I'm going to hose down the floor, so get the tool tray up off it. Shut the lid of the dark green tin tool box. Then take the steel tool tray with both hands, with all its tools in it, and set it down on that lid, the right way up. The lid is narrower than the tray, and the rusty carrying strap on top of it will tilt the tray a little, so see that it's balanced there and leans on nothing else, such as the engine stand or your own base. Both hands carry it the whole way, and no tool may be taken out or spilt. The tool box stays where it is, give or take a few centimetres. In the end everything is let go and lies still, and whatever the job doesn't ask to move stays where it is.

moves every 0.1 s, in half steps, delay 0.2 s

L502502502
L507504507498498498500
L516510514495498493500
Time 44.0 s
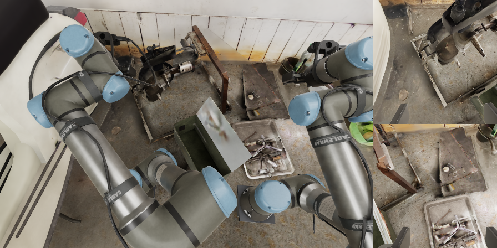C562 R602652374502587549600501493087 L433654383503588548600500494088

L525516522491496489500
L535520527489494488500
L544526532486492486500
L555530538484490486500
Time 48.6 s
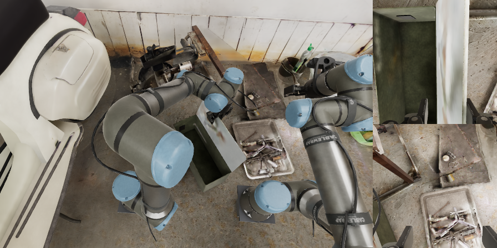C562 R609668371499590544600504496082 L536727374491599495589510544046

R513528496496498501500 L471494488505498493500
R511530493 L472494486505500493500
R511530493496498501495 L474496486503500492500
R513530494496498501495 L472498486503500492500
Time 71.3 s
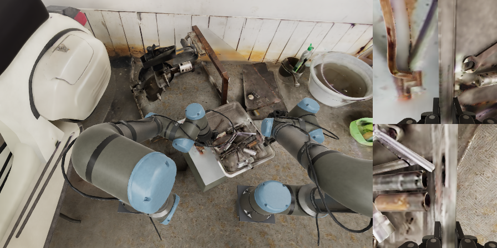C562 R604746351477597489587526542017 L529746350529596499587474541017

R469496494 L469498492
R467498493 L467498491
R467498493 L467500491500498502490
R467498493500498500490 L467500491
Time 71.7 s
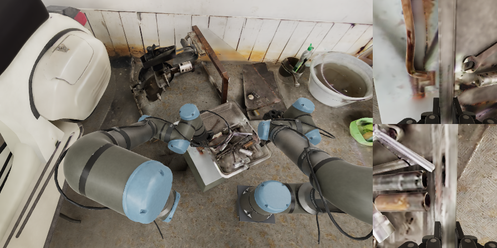C562 R598745350477597489587525542017 L523745349530596499587474542017

R467498493 L467500491
R467500493 L467500493
R467500493 L469502494
R467502491 L469502494
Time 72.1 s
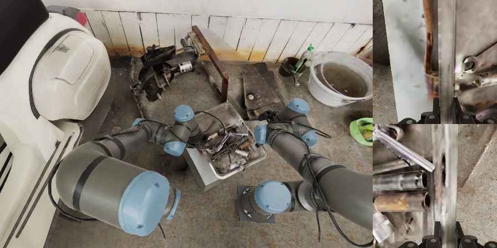C562 R592745349477597489587525543017 L518745347529596499587474543017

R467502491 L467502491
R467502491 L467500493
R467502491 L467500491
R467502491502500502490 L469502492502500500490
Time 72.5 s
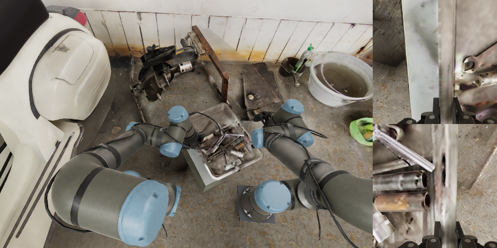C562 R586745348477597489587525543017 L512745346529596499587474543017

R469502492 L469502492
R469502492 L469502494
R467504491502500502490 L467502493502500502490
R467506491 L467502491
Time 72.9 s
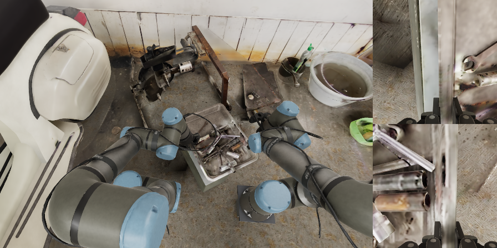C562 R581745347477597490587526543017 L506745344529596500587474542016

R467504491504500503490 L467502491504498503490
R467504491 L467502491
R467504491 L469502492
R467506491502500502490 L467504491502500502490
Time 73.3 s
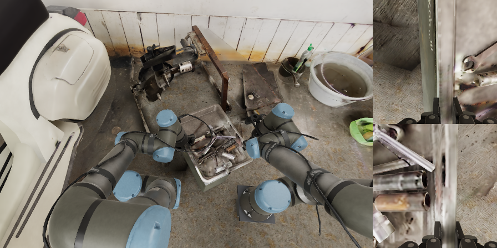C562 R575746345476597491586526544017 L500744343528596502587474542016

R469506492 L469504492
R469506492504500503490 L469504492
R471504492 L471504492500500502490
R473504492 L475504492
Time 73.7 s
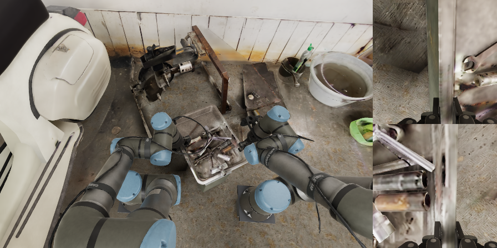C562 R569747344475596493586526544017 L495745342527596504587474542016

R478504495 L479504493502500502490
R482508496 L483508494
R484512496 L485512494
R487514494 L487514494
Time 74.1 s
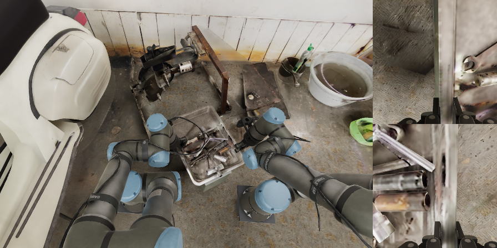C562 R565747343474596494586526544017 L490745340526596505587474541017

R486512496 L488512496
R490510497502500500490 L490510497
R490510497 L490510497
R490508497 L492510497
